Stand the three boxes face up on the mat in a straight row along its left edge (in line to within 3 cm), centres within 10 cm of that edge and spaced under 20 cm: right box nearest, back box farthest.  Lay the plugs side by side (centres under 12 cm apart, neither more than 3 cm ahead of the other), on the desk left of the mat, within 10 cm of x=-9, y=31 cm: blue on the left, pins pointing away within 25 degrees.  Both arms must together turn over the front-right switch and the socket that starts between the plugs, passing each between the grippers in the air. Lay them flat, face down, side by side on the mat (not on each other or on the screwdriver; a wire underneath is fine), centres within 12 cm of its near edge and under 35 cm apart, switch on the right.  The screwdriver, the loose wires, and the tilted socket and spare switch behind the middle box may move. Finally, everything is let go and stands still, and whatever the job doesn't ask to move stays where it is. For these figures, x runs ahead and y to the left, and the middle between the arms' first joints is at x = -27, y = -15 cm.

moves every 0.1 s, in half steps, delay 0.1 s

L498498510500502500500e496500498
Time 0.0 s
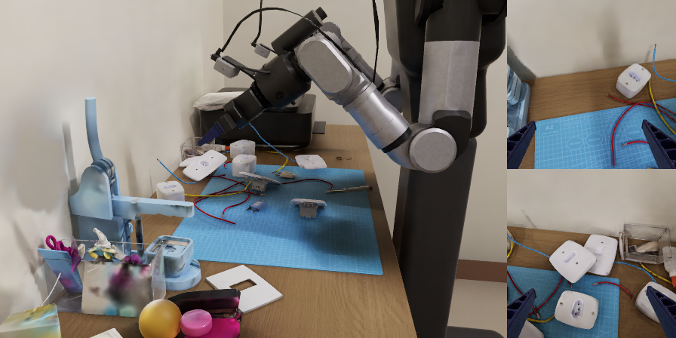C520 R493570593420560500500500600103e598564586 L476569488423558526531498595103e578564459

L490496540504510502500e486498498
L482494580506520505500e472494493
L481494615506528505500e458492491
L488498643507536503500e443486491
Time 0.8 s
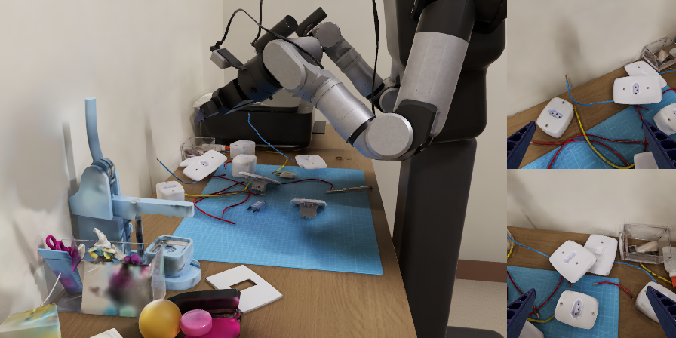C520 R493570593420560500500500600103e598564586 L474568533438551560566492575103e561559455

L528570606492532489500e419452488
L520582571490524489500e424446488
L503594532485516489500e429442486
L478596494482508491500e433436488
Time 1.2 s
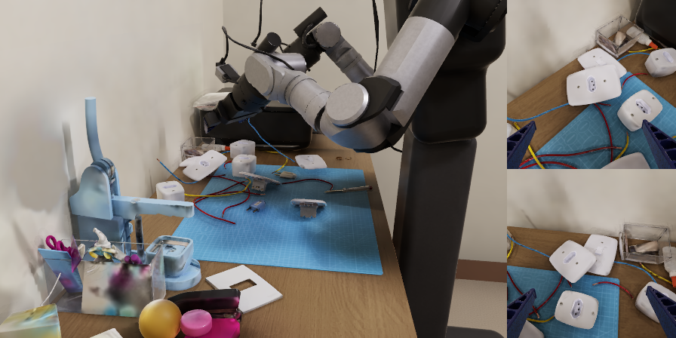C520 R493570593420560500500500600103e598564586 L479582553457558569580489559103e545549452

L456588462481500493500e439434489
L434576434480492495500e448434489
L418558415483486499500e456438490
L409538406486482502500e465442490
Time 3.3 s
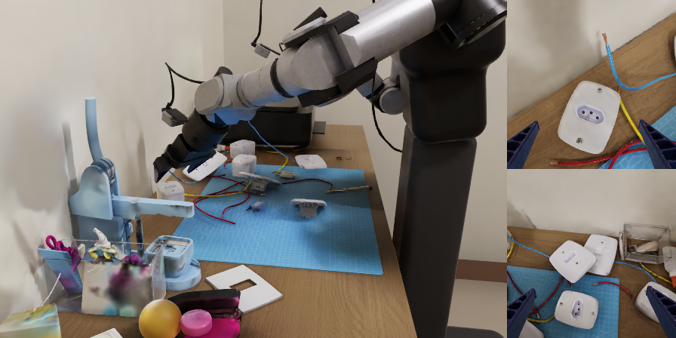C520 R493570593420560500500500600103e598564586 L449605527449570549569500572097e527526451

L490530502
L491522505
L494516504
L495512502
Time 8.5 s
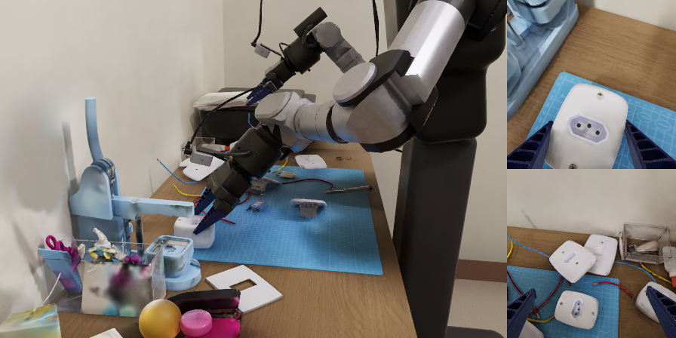C520 R493570593420560500500500600103e598564586 L467614474431571484477500597069e547541433

L499502497
hold
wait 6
L500500500500498500529
L500500500500498500529
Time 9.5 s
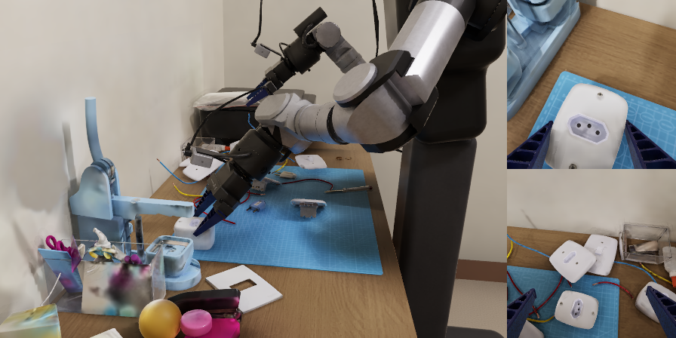C520 R493570593420560500500500600103e598564586 L467614474431570484477500597074e548541433

L498500499500500500523
L498500499500500500505
hold
hold
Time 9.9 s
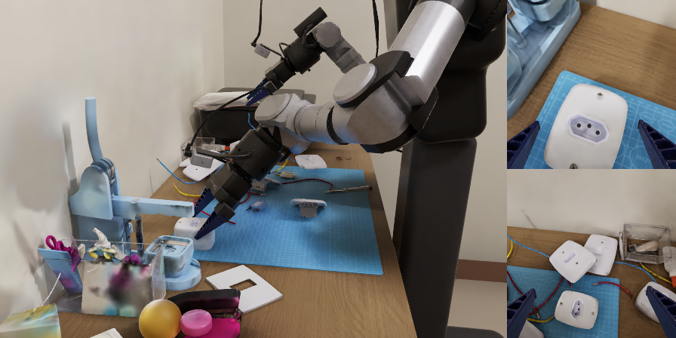C520 R493570593420560500500500600103e598564586 L467614474431570483477500597096e547541432

hold
L512476503
L522454506
L537440533507496494500
L555440548510490487500
L544460563517484484465
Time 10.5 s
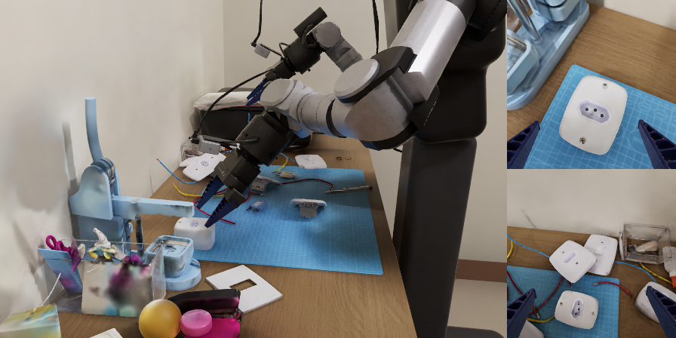C520 R493570593420560500500500600103e598564586 L474606475435574480472501596096e547540432

L536486565520480481465
L529500560519478478479
L527506550517476477500
L525506550517476479500
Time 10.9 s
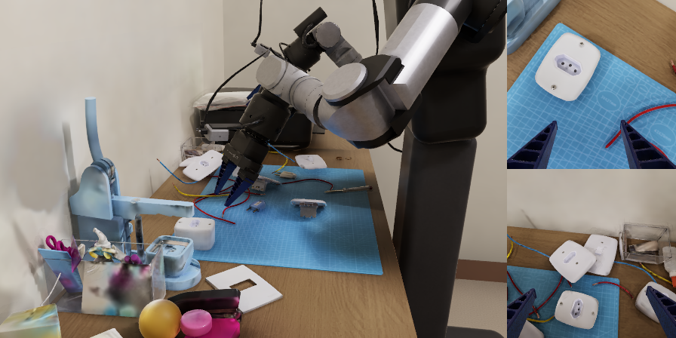C520 R493570593420560500500500600103e598564586 L482604487451585482457494590062e543542441

L527508550517476479500
L527508550517476477500e477492535
L526508548517476477500e473486529
L523506546515478478500
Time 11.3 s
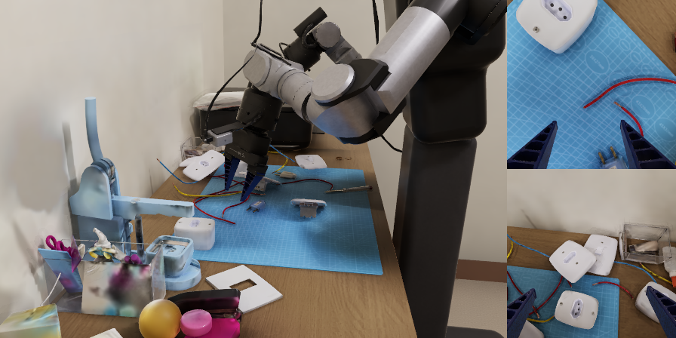C520 R493570593420560500500500600103e598564586 L489606498469594487440492580062e539544450

L527508550516478476500
L527508550517476477500
L525508545516478481500e484488519
L515504529509486486500e480480504
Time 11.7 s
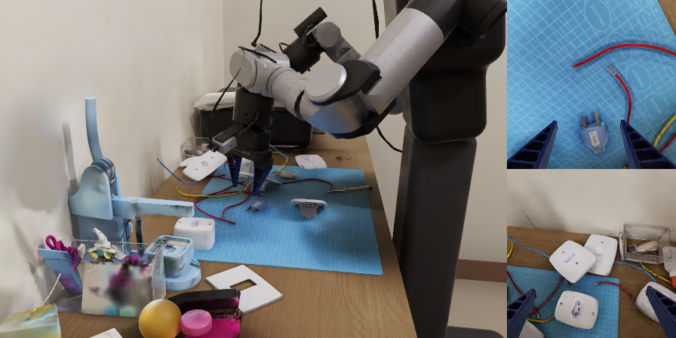C520 R493570593420560500500500600103e598564586 L495608509487599495426494567062e537543457

L509502519504490491500
L513506524507488490500
L514504527510490489500
L510502520509490491500e487486499
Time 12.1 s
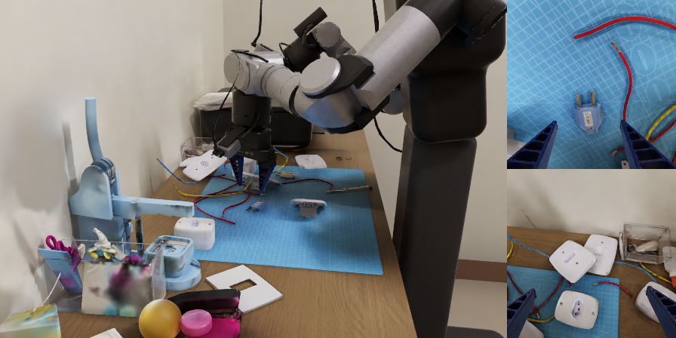C520 R493570593420560500500500600103e598564586 L498608514496600500421497561062e535541459

L507502512504492495500e486480493
L502502505501496498500
L506504510503498495500
L506502511503496495500
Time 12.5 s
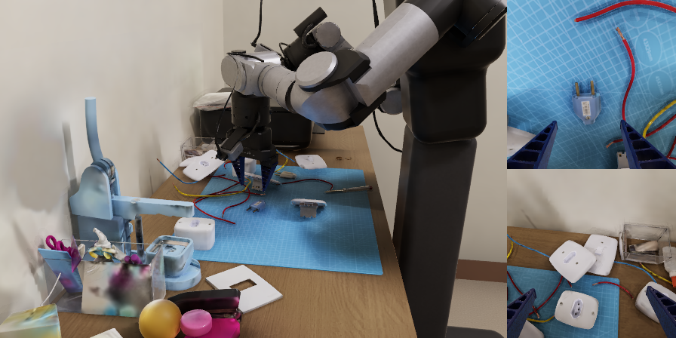C520 R493570593420560500500500600103e598564586 L500609517500600503418499557062e533540458

L505500513504494497500
L505500513504496497500e491486496
L506502511504496495500e487484494
hold
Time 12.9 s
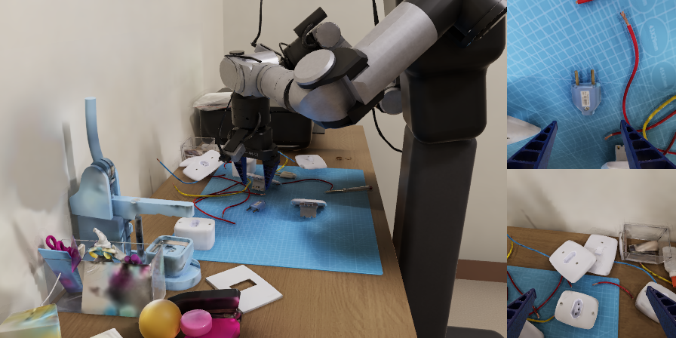C520 R493570593420560500500500600103e598564586 L501609519503600506416500554062e533539459

hold
hold
hold
L503516499
L505532498500496500500
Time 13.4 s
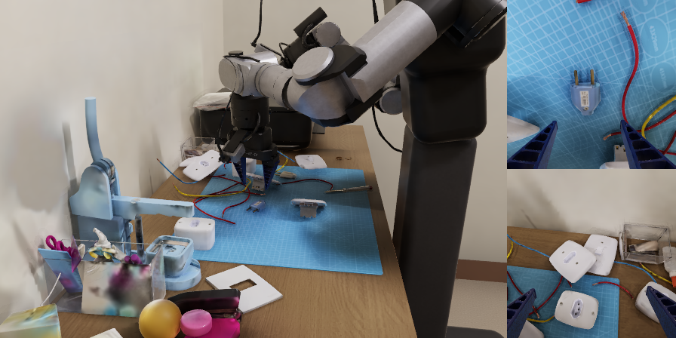C520 R493570593420560500500500600103e598564586 L501610520504600506415500553062e532538459

L509540495
L505534498
L504528500498498499500
L504524500
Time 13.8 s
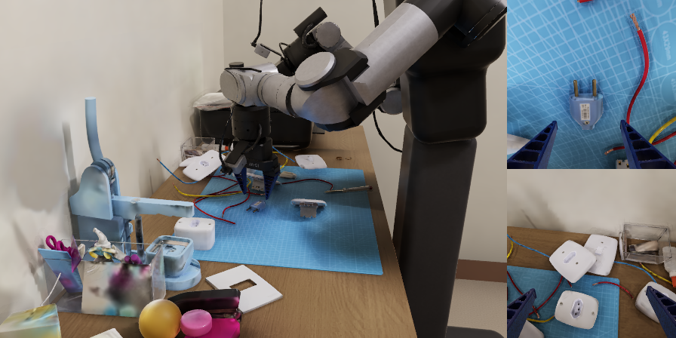C520 R493570593420560500500500600103e598564586 L501616519503600506414500551062e534540459

L505518498
L504514497
L503514499
L502514501
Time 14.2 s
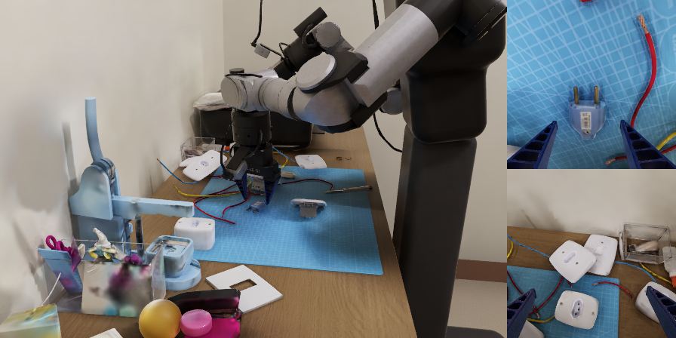C520 R493570593420560500500500600103e598564586 L502620519503600506414500551062e534541460

L502514501
L503514499
L503510499
L503506499
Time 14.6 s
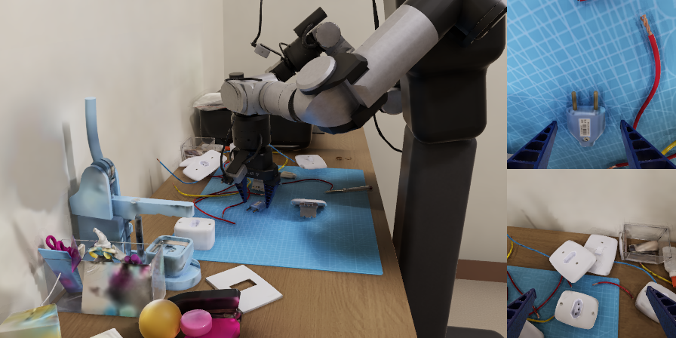C520 R493570593420560500500500600103e598564586 L502621519504600506414500551062e535542461

hold
hold
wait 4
L500500500500500500460
L500500500500500500460
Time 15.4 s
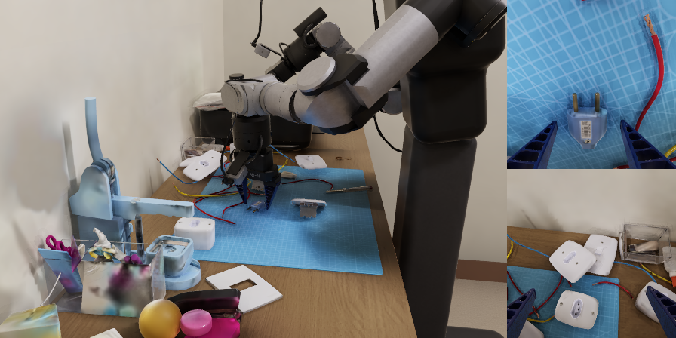C520 R493570593420560500500500600103e598564586 L502622519504600505414500551047e535542461

L500500500500500500460
L500500500500500500465
L500500500500500500465
L500500500500500500465
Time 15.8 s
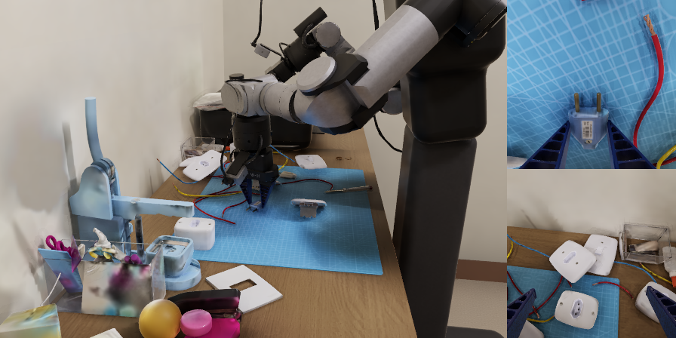C520 R493570593420560500500500600103e598564586 L502622519504600505414500551036e535542460

L501474498
L500446496
L506432469504512502490
L513436440503522504490
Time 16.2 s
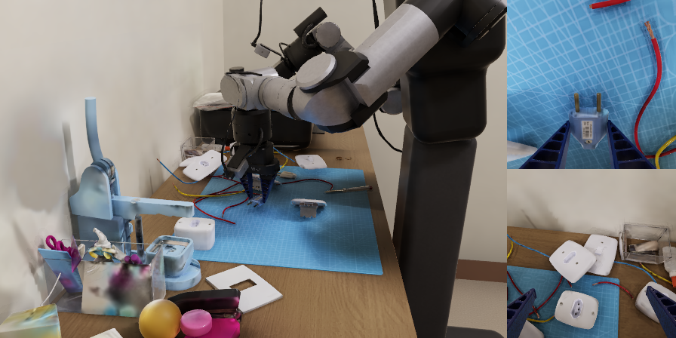C520 R493570593420560500500500600103e598564586 L502616516505600505414501552036e534540457

L519466427501522503490
L522486440504522502490e509476429
L523496438503520499490e512474433
L515498458500514500490
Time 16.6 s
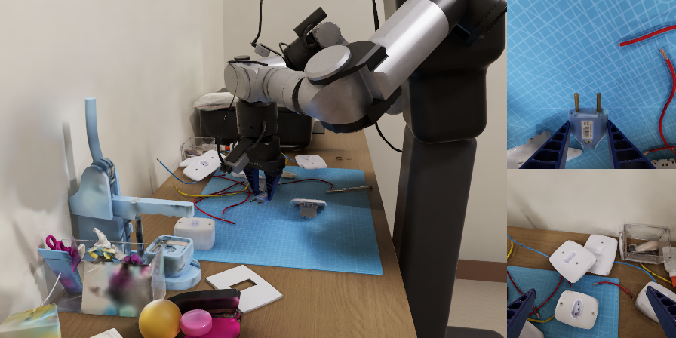C520 R493570593420560500500500600103e598564586 L506610501504600505423500564036e536536442

L517498459500514500490
L521496446502522501490
L520498434502522501490
L514496460502514501490
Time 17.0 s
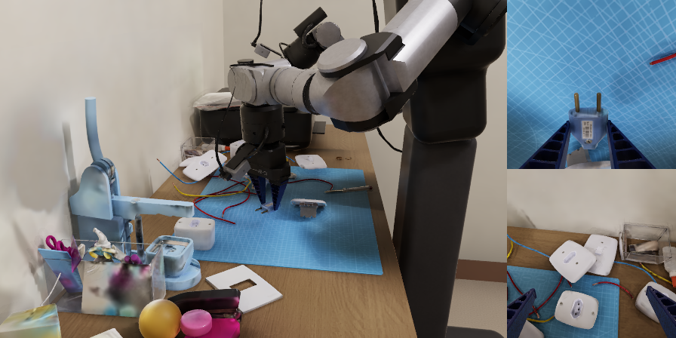C520 R493570593420560500500500600103e598564586 L509611489505600504432501574036e540532432

L514496460500514500490
L519496449503520499490
L522498435502520501490
L515496458502514501490
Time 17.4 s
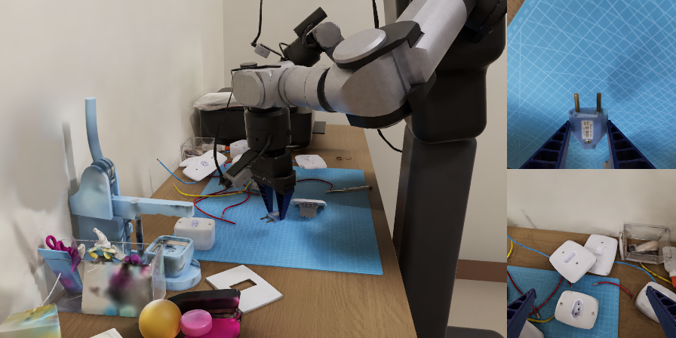C520 R493570593420560500500500600103e598564586 L513611476505600503443500582036e545528423

L517496459500516500490
L518496449502520501490
L522498435500520500490
L515496458500514500490
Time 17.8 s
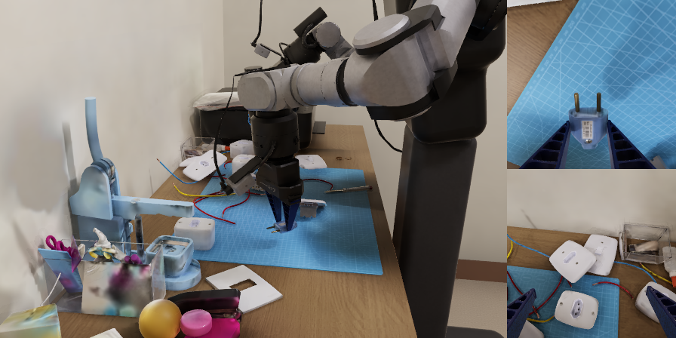C520 R493570593420560500500500600103e598564586 L516611466506600503453501588036e549523416

L514496460503514499490
L518496449503520499490
L520498434500520500490
L516498461502514501490e517464479
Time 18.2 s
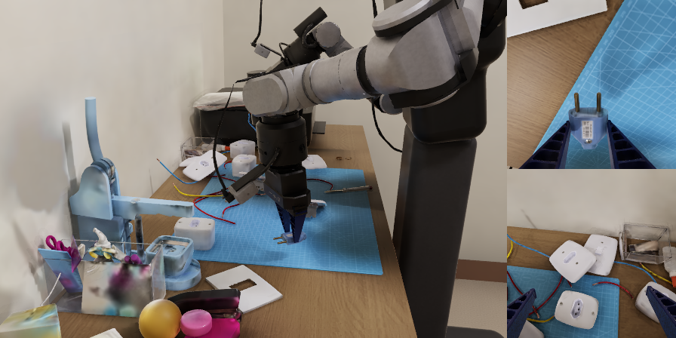C520 R493570593420560500500500600103e598564586 L519611454507600502464501593036e554517410

L515496458500514500490e515462483
L520498448500522500490
L524500436500522500490
L520498458501514498490
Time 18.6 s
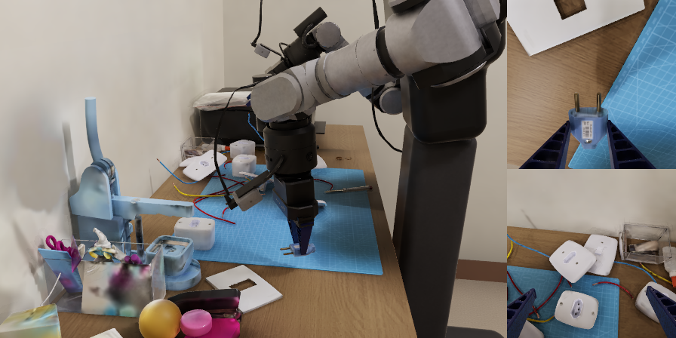C520 R493570593420560500500500600103e598564586 L522611443506600501477500597036e558509406

L513498458500512500490
L514498442502518501490
L518500429500518500490
L512500451498510499490
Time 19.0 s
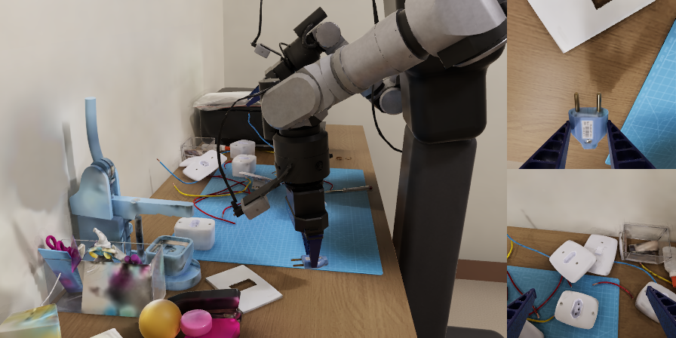C520 R493570593420560500500500600103e598564586 L526611432507600501491499600036e562503403

L513500453498510499490
L515498441500518500490
L519500427498518499490
L512500451500510500490
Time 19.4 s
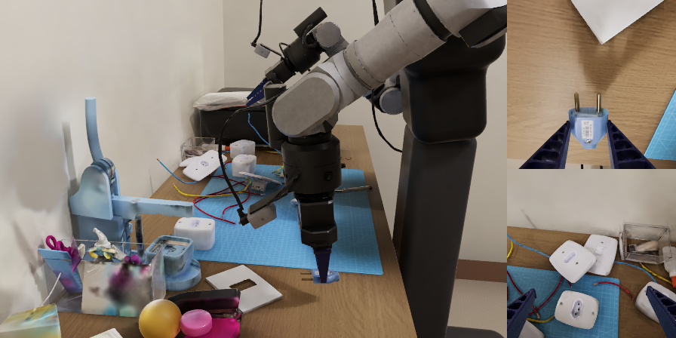C520 R493570593420560500500500600103e598564586 L529611420507600500503500600036e565497402

L514510456500508500490
L512516455500512500490
L514516456498510499490
L510514465500506500490
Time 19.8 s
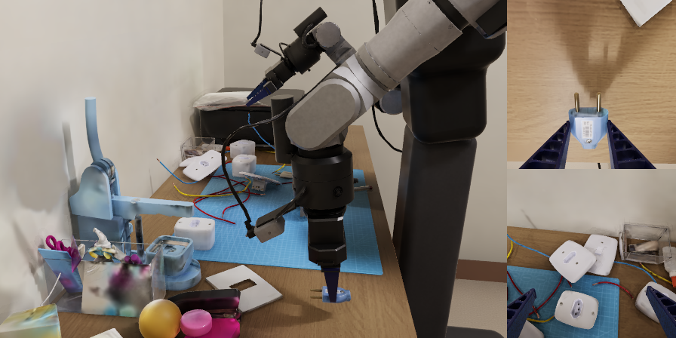C520 R493570593420560500500500600103e598564586 L531614409507600499513500599036e567496401

L507508481
L502512492
L500518500500502500490
L500518500
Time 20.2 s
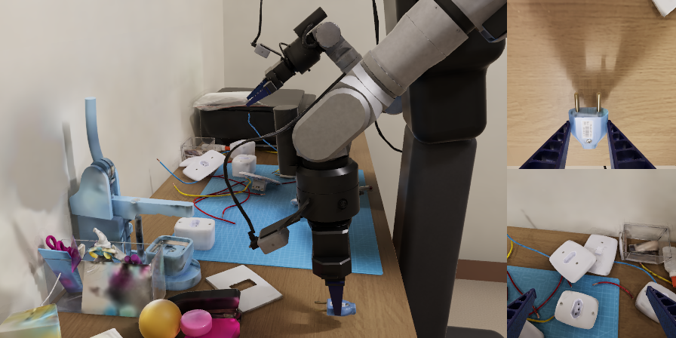C520 R493570593420560500500500600103e598564586 L533617407507600499514500599036e568497401

L498514499
L496510498
L496510498
L496510498
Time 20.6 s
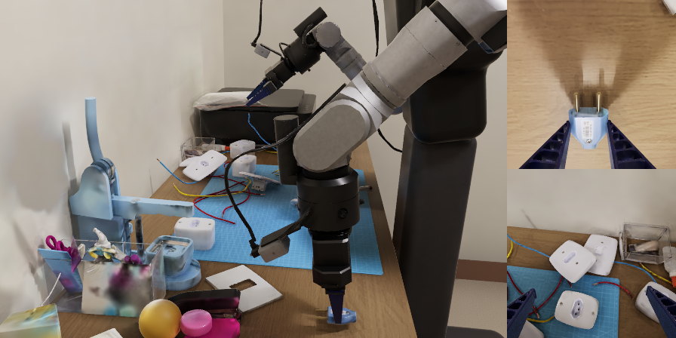C520 R493570593420560500500500600103e598564586 L533620407507600499515500599036e568500401

L498510499
L498506499
hold
L496500500
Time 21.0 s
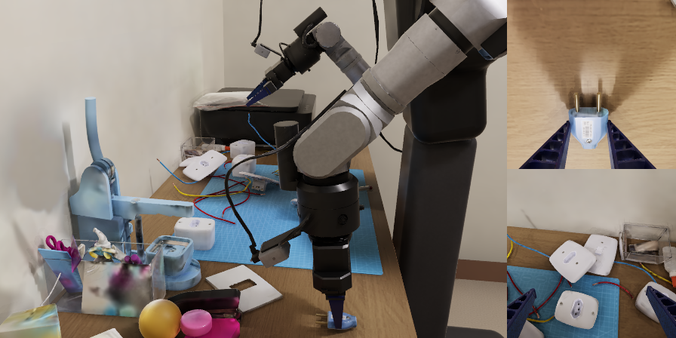C520 R493570593420560500500500600103e598564586 L533621406507600499515500599036e568502401

L496500500
L497500501
hold
hold
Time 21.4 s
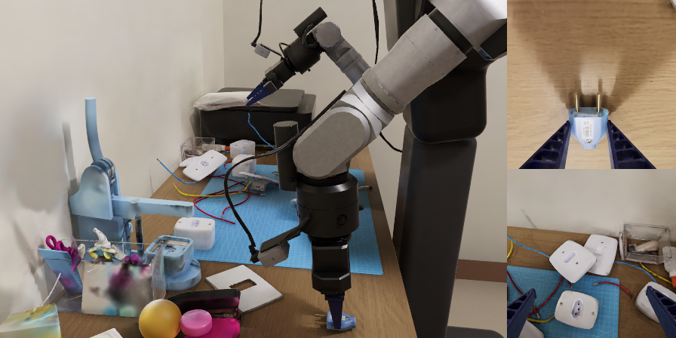C520 R493570593420560500500500600103e598564587 L533622406507600499515500599036e568502401

R499500497e499500502
R497502492e497498505
R492506485498502499500e496498514
R490510475497504496500e491496520
R489512468497504496500e488494525
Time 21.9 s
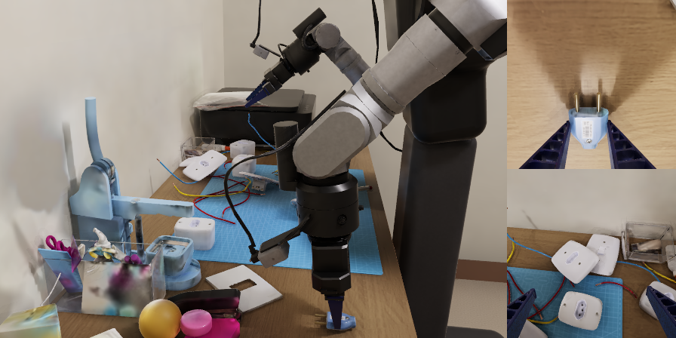C520 R492571591420560501502501600103e598563588 L533622406507600499515500599036e568502401

R488518464497504496500e487492532
R489524462498504495500e486490535
R493528459498504495500e485488537
R498534462500506496500e487486538
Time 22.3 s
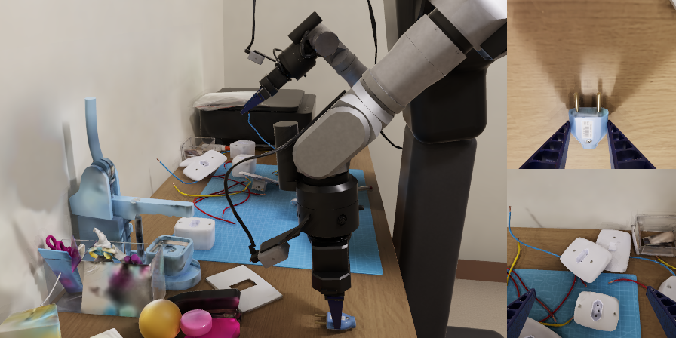C520 R490575584422563503507504600103e596561595 L533622406507600499515500599036e568502401

R503540466502508496500e488484541
R507544470502508496500e487482542
R513550477504508497500e489480541
R517552488504510500500e489480541
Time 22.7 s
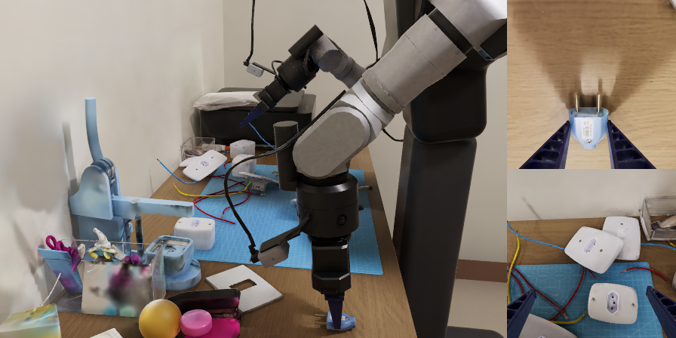C520 R491583578424564509515504599103e593558604 L533622406507600499515500599036e568502401

R522554495504508500500e492478540
R524552500504508500500e491478538
R525550507504508500500e490478535
R524546514504506500500e494478532
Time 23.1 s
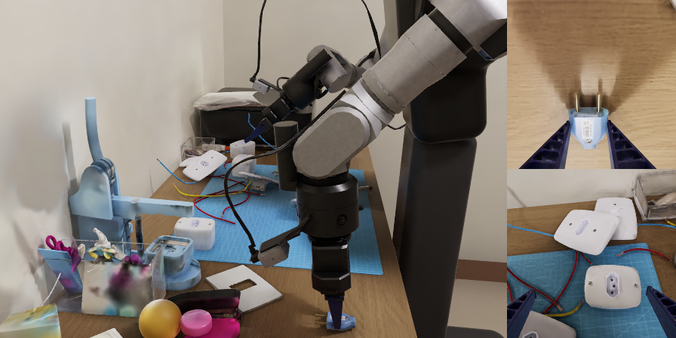C520 R496594577425564516523502597103e591553612 L533622406507600499515500599036e568502401

R525542518504506500500e495478529
R522536519504506502500e495480524
R518528517e497484521
R516520514504502502500e499488515
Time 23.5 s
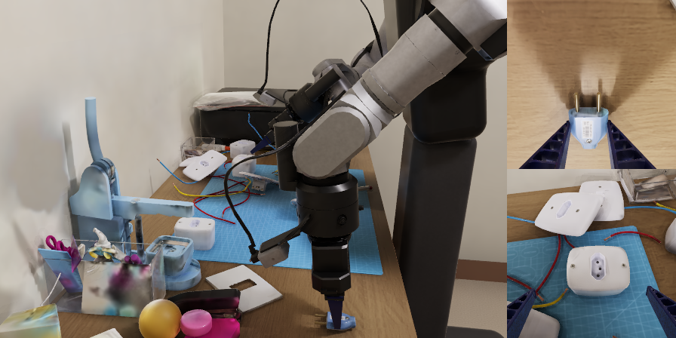C520 R501602581425563521528501596103e590550617 L533622406507600499515500599036e568502401

R509510509e498494508
R503506504e498498504
hold
hold
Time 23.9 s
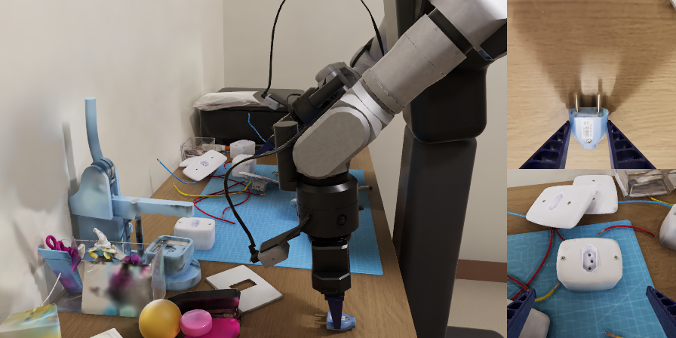C520 R502604583425562523528500596103e590548619 L533622406507600499515500599036e568502401

hold
hold
L499500502500500500526
L499500502500500500526
L500500500500500500522
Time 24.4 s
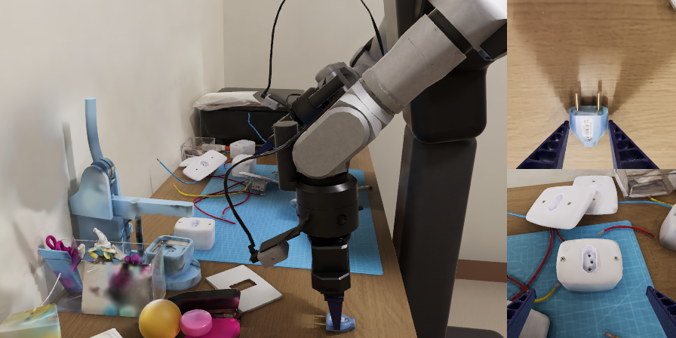C520 R502604583425562523528500596103e590548619 L532622406507600499515500599048e567502401

hold
hold
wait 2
R490516502 L500474500
R482528505 L498452499
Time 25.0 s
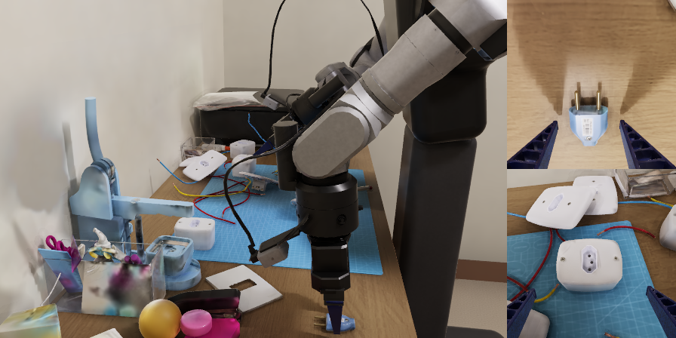C520 R502605583425562522528500596103e590548619 L533621406507600499515500599061e567501401

R489522506 L496464500
R487522505 L500474504
R483526503 L500472504
R485526504 L495472502
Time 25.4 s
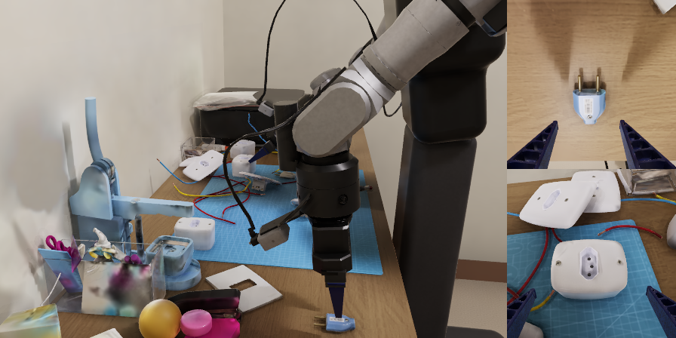C520 R498610584425562522528500596103e589549618 L532613406507600499515500599061e567494401

R489522504 L499478502
R493516501 L499482502
R493512501 L499492502
R494510499
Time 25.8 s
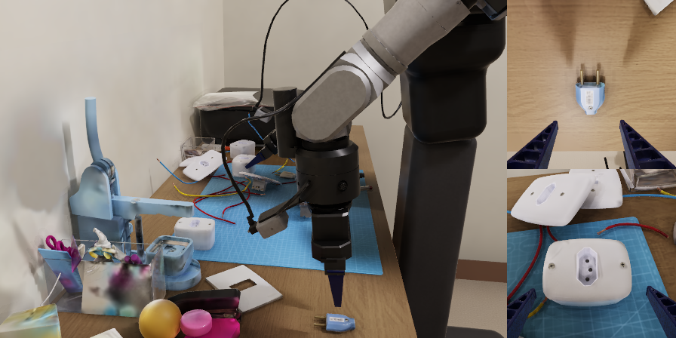C520 R496614585425562523528500596103e588550617 L532609406507600499515500599061e567490401

R494510499
R494510499
R493510501
R496510500
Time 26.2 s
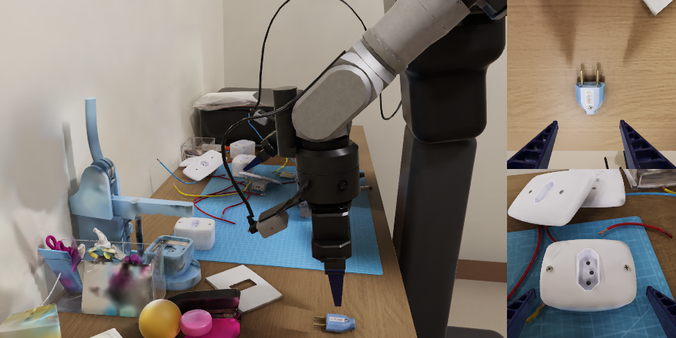C520 R495616585425562523528499596103e587550616 L532609406507600499515500599061e567490401

R496506498
hold
hold
hold
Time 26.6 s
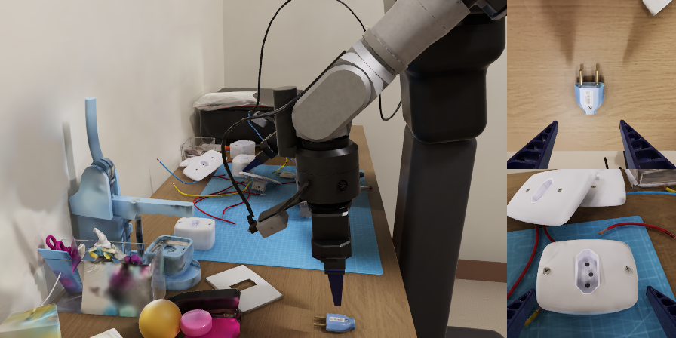C520 R494617585425562523528499596103e587550615 L532609406507600499515500599061e567490401

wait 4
R500500500499500502460
R500500500499500502460
R504502502500500500460
R504502502500500500460
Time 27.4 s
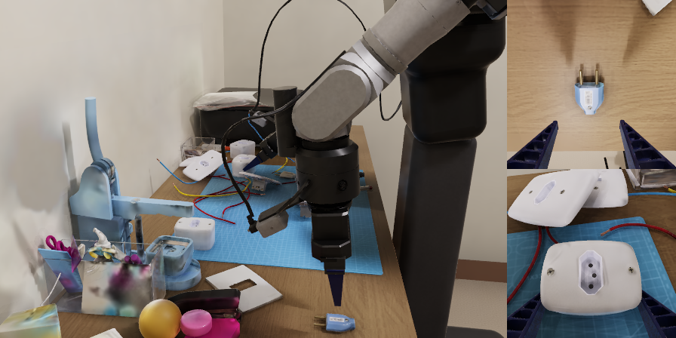C520 R494617585424561522528500596079e587550615 L532609406507600499515500599061e567490401

R504502502500500500460
R502502501500500500460
R502484501 L495492524500496500540
R502466501 L489486546501492498540
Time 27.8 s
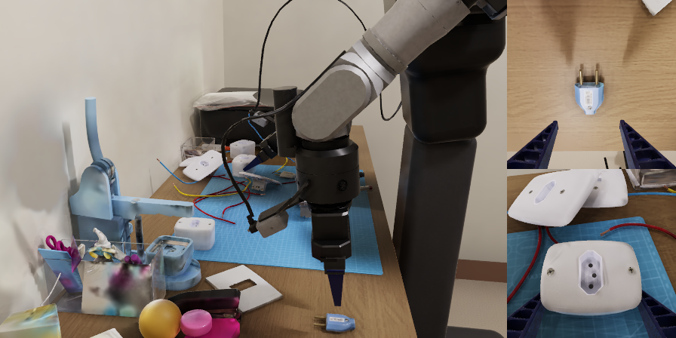C520 R494617585424562522528500596079e587550616 L532609407507600499514500599068e567490401

R498450490499498502490 L480482561501490498527
R496446480499494502490 L479482568501488498508
R497448479499492502490 L479482568503490499500
R500454471501488503490 L480482566500490500500
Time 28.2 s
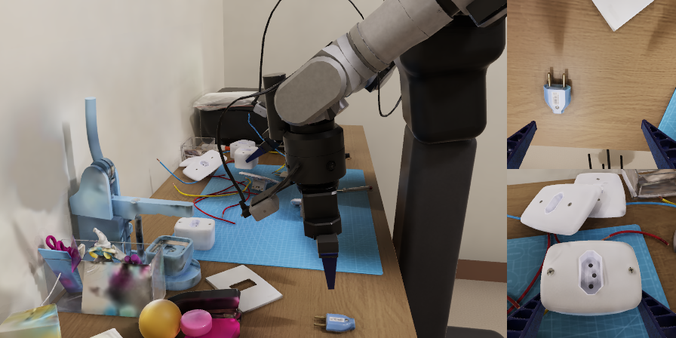C520 R496609583425562521526500597079e587548618 L529605419509600500504499600102e565492402

R504458458501484503490 L480482566500488500500
R508460451499482502490 L480482570503488499500
R501474470499488502490 L485488542
R501476470499488502490 L484488543500494500500
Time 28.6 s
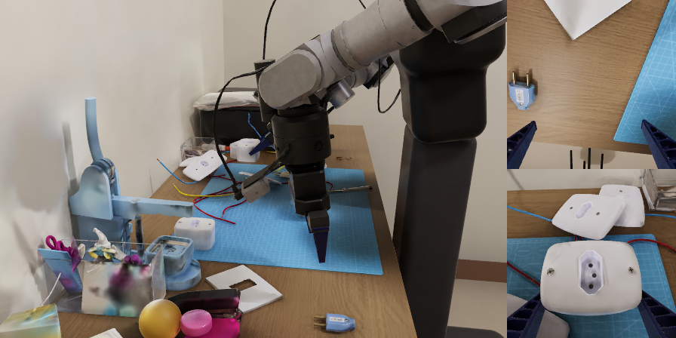C520 R497602576423562513516499599079e586546620 L526602432511599502495499600102e562497403

R507472457499484502490 L484484557499488497500
R509466447499480502490 L479480572503490499500
R505478467499488502490 L483486541
R504480469499488502490 L485488542500494500500
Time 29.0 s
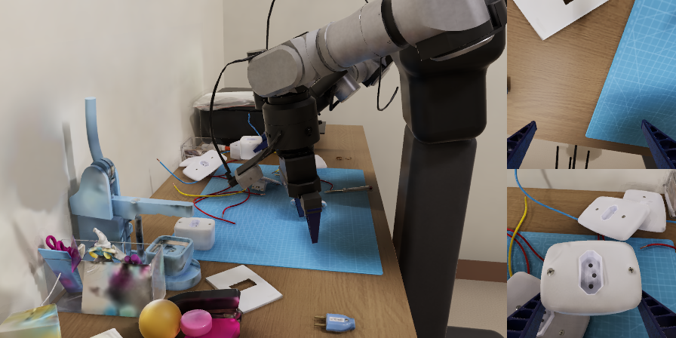C520 R499597568422562504505500600079e585545621 L523599444512599503488498599102e557503405

R507478457499484502490 L484484557499488497500
R509474449499480502490 L480480570503488499500
R505482467499488502490 L488488541502492501500
R503484466499488502490 L488490539500494500500
